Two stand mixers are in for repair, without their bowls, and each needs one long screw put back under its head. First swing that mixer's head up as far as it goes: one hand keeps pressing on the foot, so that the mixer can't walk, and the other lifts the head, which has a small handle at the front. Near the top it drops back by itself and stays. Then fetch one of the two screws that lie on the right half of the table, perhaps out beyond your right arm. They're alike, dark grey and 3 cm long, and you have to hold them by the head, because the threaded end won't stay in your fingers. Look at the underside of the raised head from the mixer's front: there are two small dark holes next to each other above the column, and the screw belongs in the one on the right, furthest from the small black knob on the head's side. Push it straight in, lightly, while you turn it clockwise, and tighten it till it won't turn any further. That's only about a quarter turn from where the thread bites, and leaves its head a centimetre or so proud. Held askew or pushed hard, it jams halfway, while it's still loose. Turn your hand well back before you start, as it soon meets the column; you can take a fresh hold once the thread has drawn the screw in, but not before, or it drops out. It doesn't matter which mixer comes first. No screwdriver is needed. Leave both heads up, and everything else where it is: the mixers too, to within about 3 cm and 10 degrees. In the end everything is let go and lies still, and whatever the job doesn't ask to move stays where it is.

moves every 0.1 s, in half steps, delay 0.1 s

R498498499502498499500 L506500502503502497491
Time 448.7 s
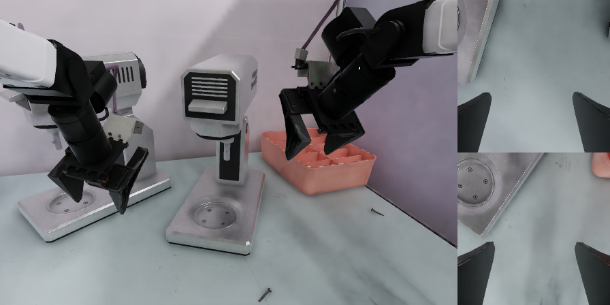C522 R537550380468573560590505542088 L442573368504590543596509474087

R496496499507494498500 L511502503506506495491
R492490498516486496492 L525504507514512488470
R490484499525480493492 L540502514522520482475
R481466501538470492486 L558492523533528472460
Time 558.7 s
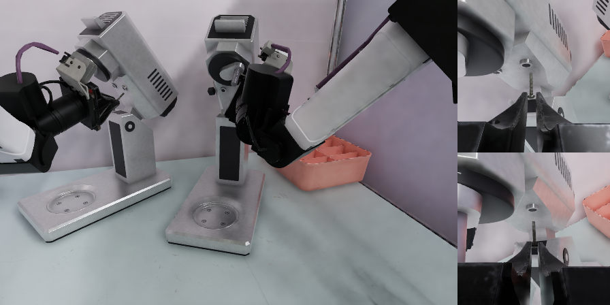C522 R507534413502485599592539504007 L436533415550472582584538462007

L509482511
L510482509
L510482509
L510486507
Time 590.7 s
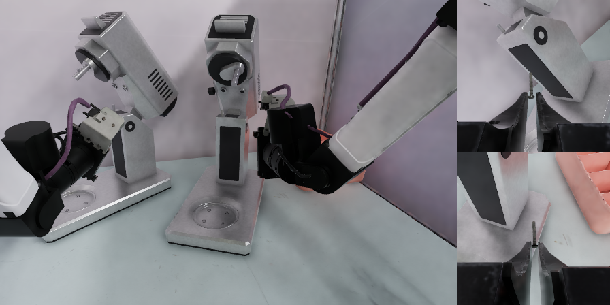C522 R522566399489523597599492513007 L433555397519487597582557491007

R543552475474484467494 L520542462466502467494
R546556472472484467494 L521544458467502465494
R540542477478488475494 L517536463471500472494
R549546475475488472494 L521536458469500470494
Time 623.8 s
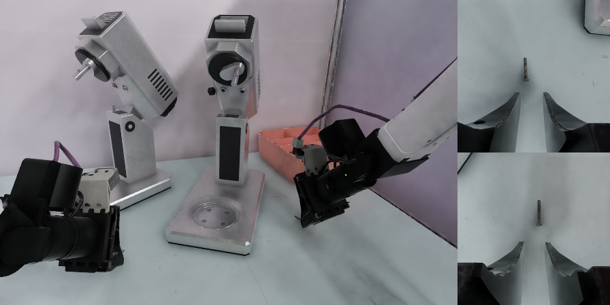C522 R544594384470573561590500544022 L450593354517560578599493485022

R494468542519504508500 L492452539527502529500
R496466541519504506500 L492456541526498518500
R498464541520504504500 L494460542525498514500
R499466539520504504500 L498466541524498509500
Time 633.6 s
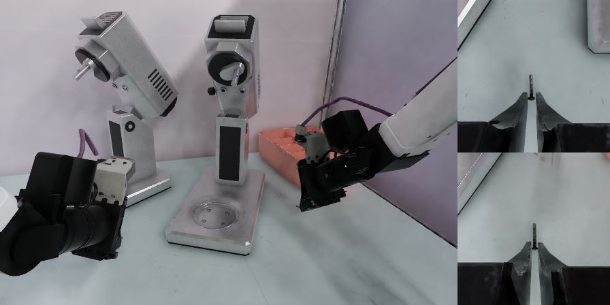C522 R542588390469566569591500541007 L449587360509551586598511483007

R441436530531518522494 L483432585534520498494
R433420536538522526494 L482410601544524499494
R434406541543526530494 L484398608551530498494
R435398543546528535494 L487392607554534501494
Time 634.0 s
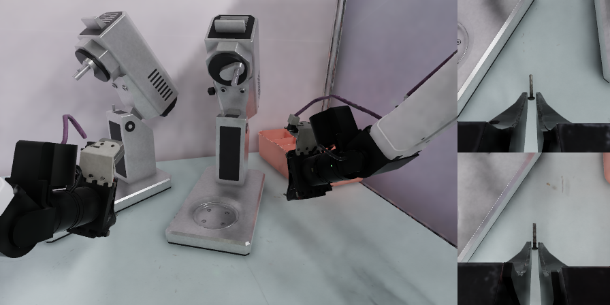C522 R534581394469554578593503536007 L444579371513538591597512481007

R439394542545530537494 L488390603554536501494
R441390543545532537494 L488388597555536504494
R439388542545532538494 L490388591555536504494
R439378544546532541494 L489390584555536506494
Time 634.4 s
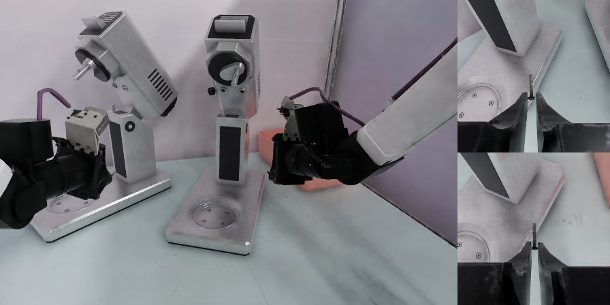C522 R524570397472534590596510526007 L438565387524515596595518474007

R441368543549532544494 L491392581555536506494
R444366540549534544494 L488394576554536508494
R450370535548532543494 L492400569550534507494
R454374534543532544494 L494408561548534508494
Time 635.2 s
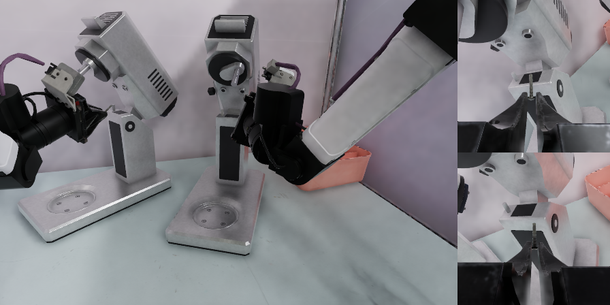C522 R508544407492492599593534511007 L431538409548474584585539464007

R495452524510506509494 L523480521502510499494
R497458524505502506494 L523488521497506497494
R496466526 L521496521493504496494
R498474527 L523506521489504495494
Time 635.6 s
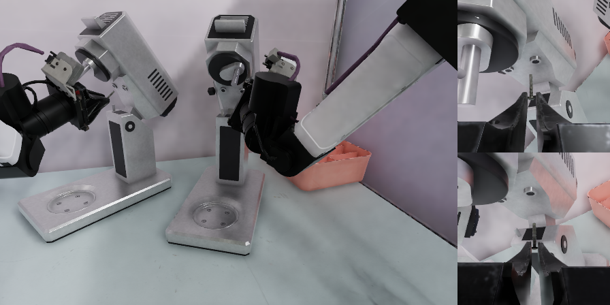C522 R507537410496486599591540510007 L432531412551468580582544464007

R501482523 L525516522487504494494
R500490521 L523520520487502494494
R496496513 L520524518485502494494
R493496510 L516528515485502494494
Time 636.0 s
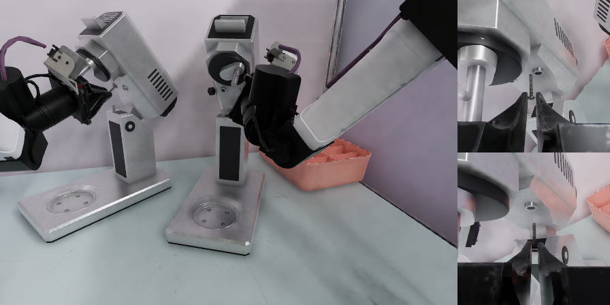C522 R508535412498485599591541508007 L433528413552467579582544464007

R493496508 L512528514485500494494
R493494508 L512526514487500494494
R493494508 L512526514487500494494
R493494508 L511524514487500494494
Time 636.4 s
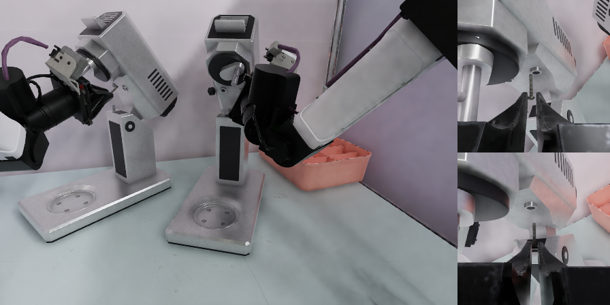C522 R508534413498486599591540508007 L434529413553469579582543463007

R496498505 L505516510491500495494
L499506504
L496498501
L496496499
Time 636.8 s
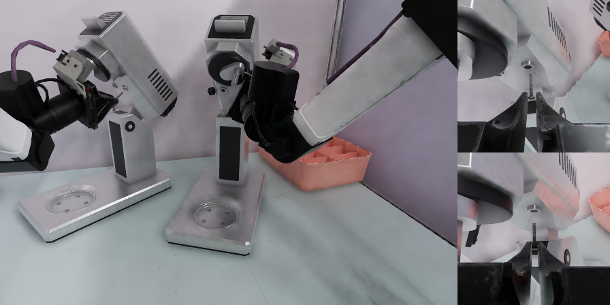C522 R507534414496486599592539509007 L435533415552472580583540460007

L498494499
L498494499
L499494498
L499496498
hold
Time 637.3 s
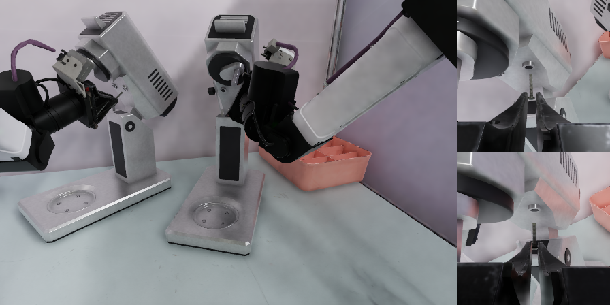C522 R507534414496487599592539509007 L435532415552471581583539460007

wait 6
R502498501 L501498498
R504498501502502501494 L502498499
R508496502 L506498500
R511496505501504498494 L508498500
R512496508 L511494503
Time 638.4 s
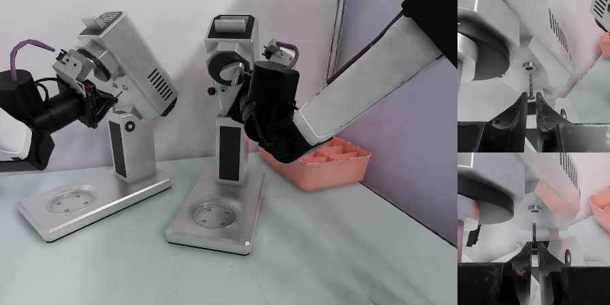C522 R507534414496486599591539509007 L435532415552471580583540461007

R512494510 L513492504
R507492511 L515490506
R505490512 L516488509
R500488513 L516486509
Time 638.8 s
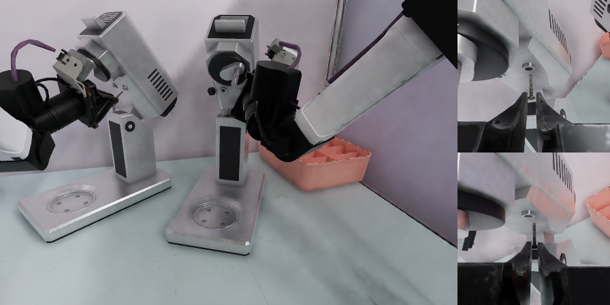C522 R509533415498486599591540508007 L436532415552471580583540461007

R500488513 L514488510
R497492510 L512494510
R497496510 L510496509
R494498505 L510498507
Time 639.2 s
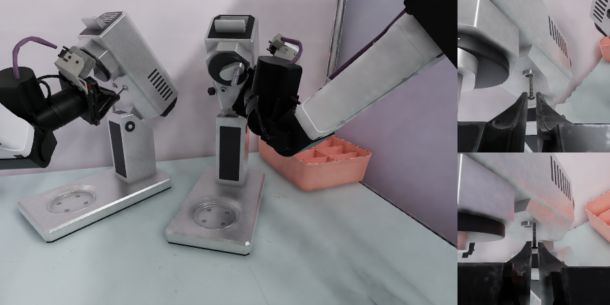C522 R510532417499485599591540507007 L437530415552470580583540461007

R494498505 L510500507
R493500502 L510500507
R493498502 L508500507
R493498502 L509500505
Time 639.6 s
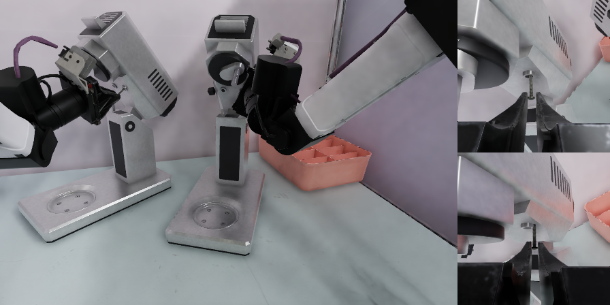C522 R510532417499486599591540507007 L437530416552470580583540461007

R493498502 L505500504
R496498501
hold
L498496499
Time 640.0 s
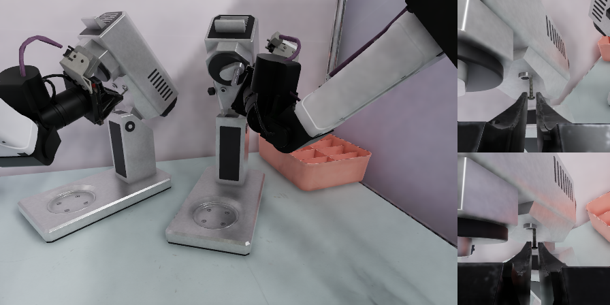C522 R509531417498486599592539508007 L438531416552471580583539460007

L498496499
L499496498
R502496499 L499496498
R502496499 L499496498
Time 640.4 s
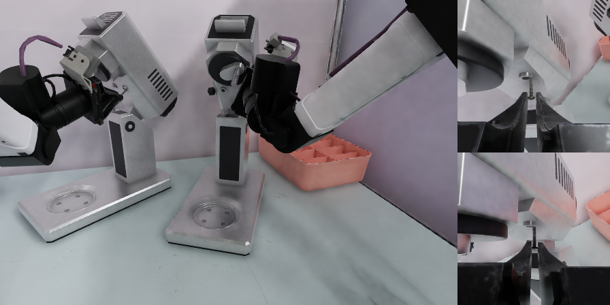C522 R509532417497487599592538508007 L438531417552472581583539460007

R502496499 L499496498
R502496499 L498496499
R502496499 L499496498
L499496498
R502496499
hold
L499496498
L498496499
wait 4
R500494500 L500494500
R500494500501500502494 L502494501
R499494502 L502490501502498501494
R499492502503500503494 L500488500
R499490502 L499486502
R498488501 L499484502504498501494
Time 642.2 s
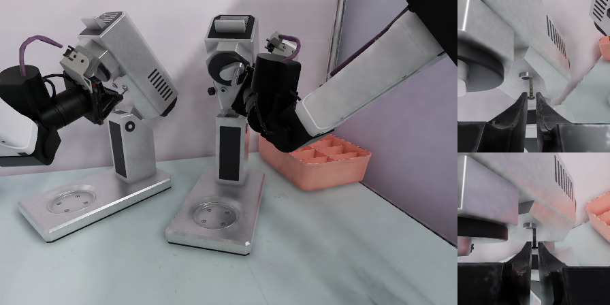C522 R509531417497486599592539508007 L438531417552472581583539460007

R497488503 L499482502
R495488503503500503494 L499480502
R495484503 L499480502504498501494
R495482503 L499480502
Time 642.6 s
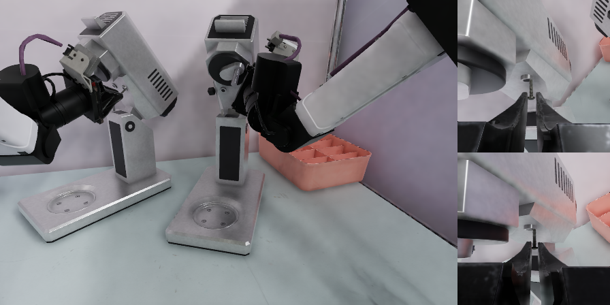C522 R509531417497486599592539508007 L438530417552471580583540461007

R496484505 L499482504
R496484505 L501484504
R496486507 L503488505
R497490510500500500494 L504488507500498500494
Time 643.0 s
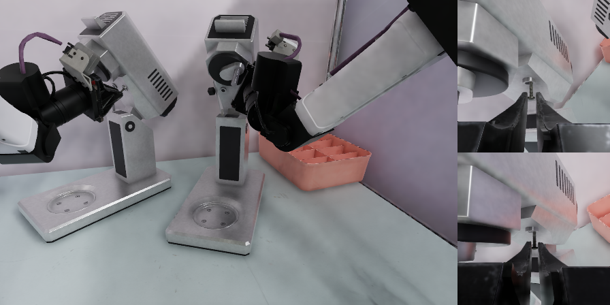C522 R509530417497485599592539508007 L438529417552471580583540461007

R497490511 L506488508498498499494
R498490512 L506490508
R499490510 L507490506
R501492511 L509490505
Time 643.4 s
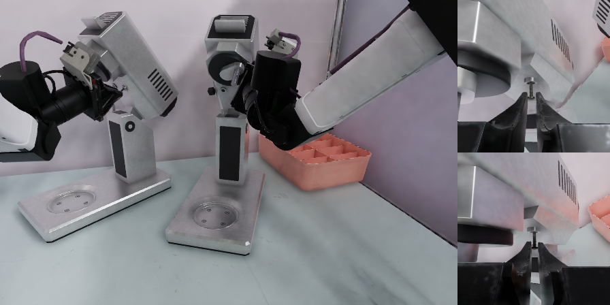C522 R509530418497486599592539509007 L437529418551471581583540461007

R501492511 L509490505
R501492511 L507490504
R502492509 L507490504
R502492507 L506490502
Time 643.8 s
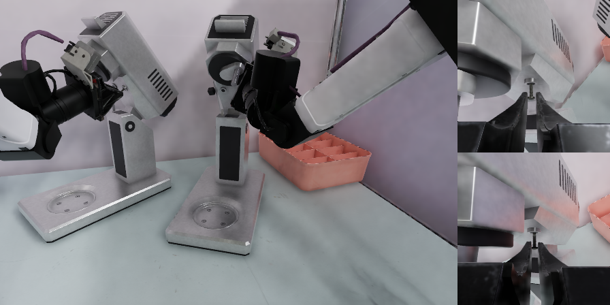C522 R509530418496486599592538509007 L438529418551472581583539461007

R503492505 L504492499
R501492502 L502494499
R501492502 L502494499
R501492502 L502494499
R501492502 L502494499
R501492502 L502494499
R501492502 L502494499
R501492502 L502494499
R501492502 L502494499
R501492502 L502494499
R501492502 L502494499
R501494502 L502494499
R501492502 L502494499
R501492502 L502496499
R501492502 L501494498
R501492502 L502494499
R501492502 L501496498
R501492502 L501494498
R501494502 L501496498
R501494502504500507494 L502496499504500501494
R501494502505496512494 L502494499505498504494
R501494502504494514494 L504496499512492510494
R503494503505492518494 L504496499516486515494
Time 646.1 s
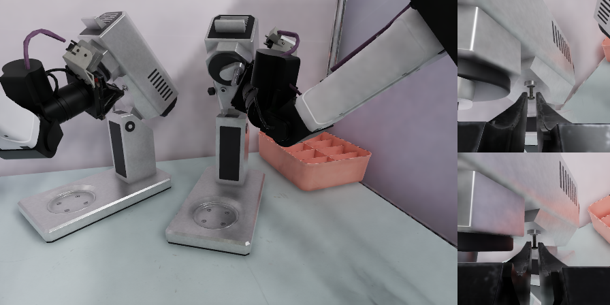C522 R509530419496486599592538509007 L438529419551472581583540462007

R502496501506494516494 L505496497523480521494
R502496501504494514494 L505496497526474524494
R502496501505494512494 L505498497529470528494
R502496501505494510494 L506496500529468528494
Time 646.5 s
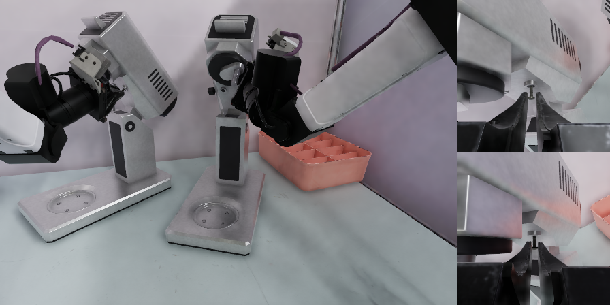C522 R509530419496486599591541510007 L438529418548470582581551471007

R502496501505494510494 L506496500529468529494
R502496501505494510494 L506496500529468529494
R502496501505494510494 L506496500531468530494
R502496501506494508494 L506496500531468528494
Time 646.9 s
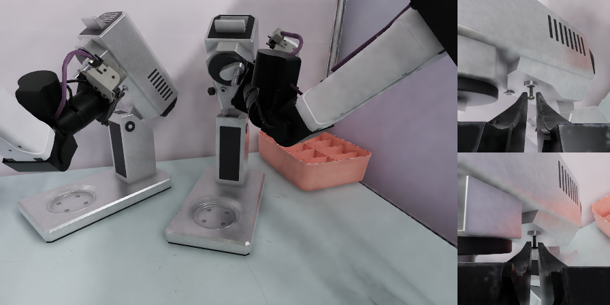C522 R509530419496487599590542510007 L439529418541467585576564488007

R502494501506494508494 L506496502533468529494
R502494501506494508494 L504496501535470529494
R502494501506494508494 L504496501535470531494
R502496501506494508494 L504496499535470531494
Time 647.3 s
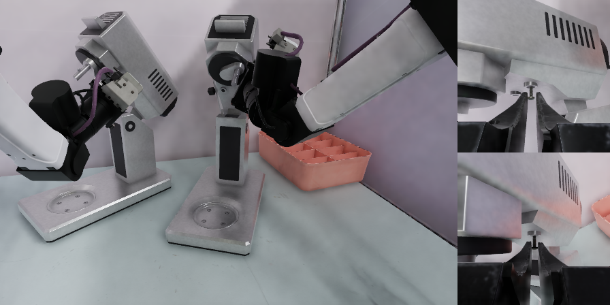C522 R509530419496487599590542510007 L440530419534462586567574506007

R502496501506494508494 L504496501533470531494
R502494501506494508494 L504496501533470531494
R502494501506494508494 L501496502532472533494
R502496501506494508494 L502496501530472534494
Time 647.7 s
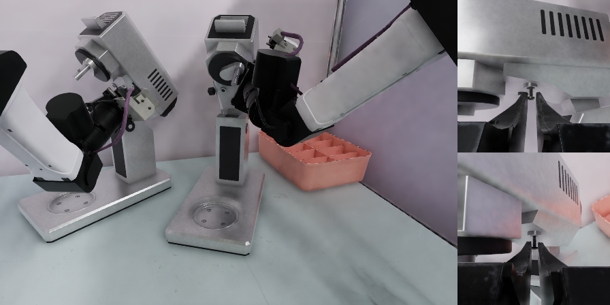C522 R509530419496487599590542510007 L440530419527455585554580525007

R502496501506494508494 L502494501526474533494
R502494501506494508494 L502494501522476530494
R502494501506494508494 L500494500520480525494
R502494501506494508494 L500494500517486520494
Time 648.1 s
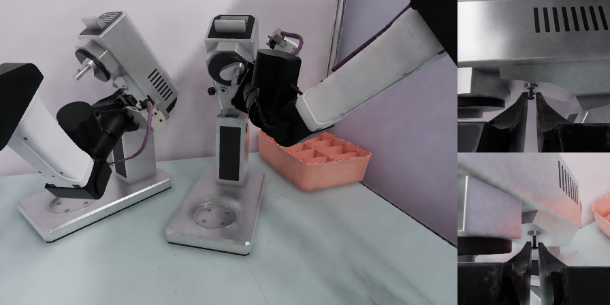C522 R509530419495487599590542510007 L440531419523452585538584538007

R502494501506494508494 L500492500514492515494
R502496501506494508494 L500492500512496510494
R502494499506494508494 L501492498510498507494
R502494499506494508494 L501492498511500505494
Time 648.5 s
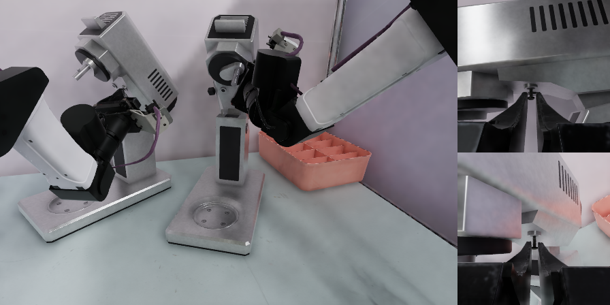C522 R509530419495487599590542510007 L440531420521451585532585541007

R502494499506494508494 L501492498509500505494
R504494501506494508494 L501492498509502505494
R502494501506494508494 L501492498509502505494
R502496499506494508494 L501492498509502505494
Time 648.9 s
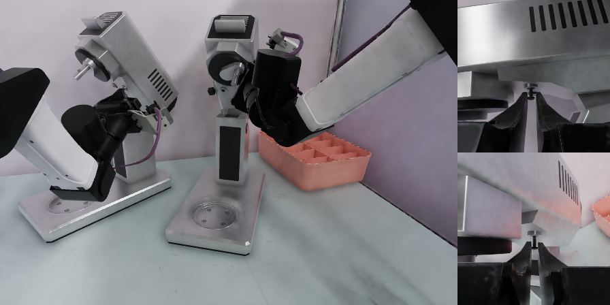C522 R509530419495487599590542510007 L440531420521451584531585542007

R502496499506494508494 L501492498509502505494
R504494499507492511494 L501492498509502505494
R504496499508492515494 L501494498507502504494
R504496499510486522494 L501496498508498507494
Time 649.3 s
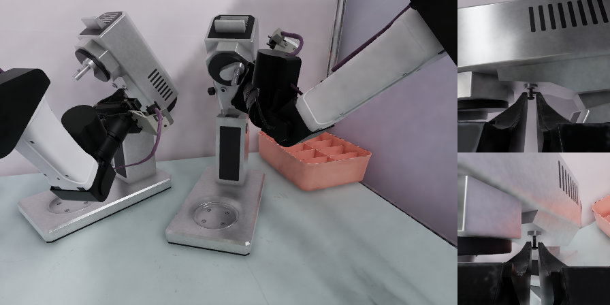C522 R509530419495486599590542510007 L440531420521451584530585542007

R506496500511482526494 L502496499509496511494
R506496500513476535494 L502496499511492514494
R506496500513472539494 L502498499510490516494
R506496500513470541494 L502498499510490516494
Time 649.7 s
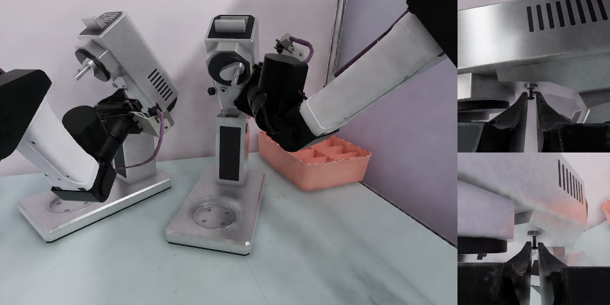C522 R509530419490483598585549517007 L440531420521451584526586544007

R506496502512470543494 L503496497509492513494
R506496502513470546494 L503496497507496511494
R506496502513470546494 L503496497508498509494
R506494502513468546494 L503496497507500506494
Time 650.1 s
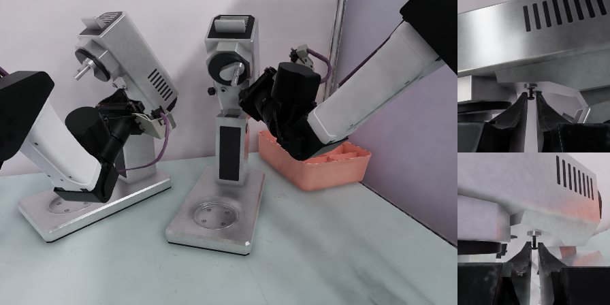C522 R509530419481478596573562529007 L440531420519451585521587546007

R506494500513470546494 L503496497507500506494
R507492498513470546494 L503496497507502504494
R507492498513470546494 L503496497507502504494
R507492498512470545494 L503496497506502502494
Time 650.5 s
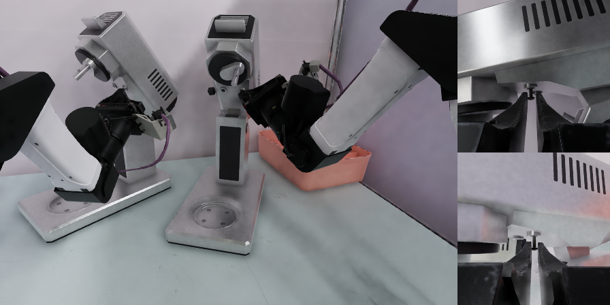C522 R509531420473469591556572541007 L440531420519451585519587546007

R507492498508470544494 L503496497506504502494
R507492496504472541494 L503496497506504502494
R507490498499474537494 L503496497506504502494
R507490498497480530494 L503496497506504502494
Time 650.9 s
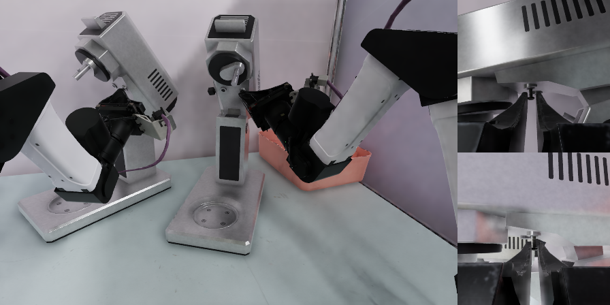C522 R509531420466461586537579550007 L440531420519450585518587547007

R506490500497486524494 L503496497506504502494
R508490500501492519494 L503496497506504502494
R506490500502496515494 L503496497504504501494
R508490500503500511494 L503496497
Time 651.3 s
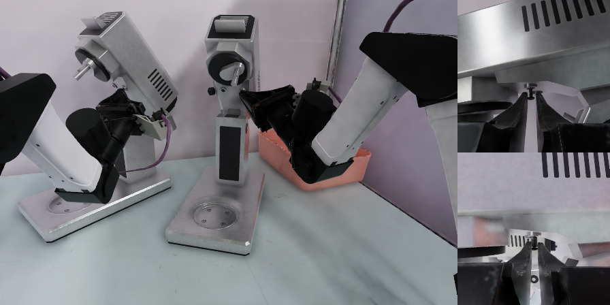C522 R509531420463461584526583550007 L440531420519450584518586547007

R508490500503502509494 L503496497
R506490500504502507494 L503496497
R506490500504502507494 L503496497
R506490500505504506494 L503496497
